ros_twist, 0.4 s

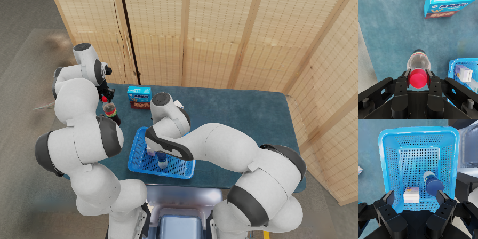R 325 99 245, 6 0 -100, -99 8 -6, 82. L 486 428 297, -2 -3 -100, -7 -100 3, 29. Camera -191 -4 1203, 55 4 -84, 9 -100 2

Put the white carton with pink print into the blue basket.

right_twist: {linear: {x: 0.120, y: -0.016, z: -0.030}, angular: {x: -0.01, y: 0.00, z: -0.29}}
right_gripper: {position: 0.083}
left_twist: {linear: {x: -0.068, y: -0.079, z: 0.073}, angular: {x: 0.00, y: 0.00, z: 0.01}}
left_gripper: {position: 0.000}
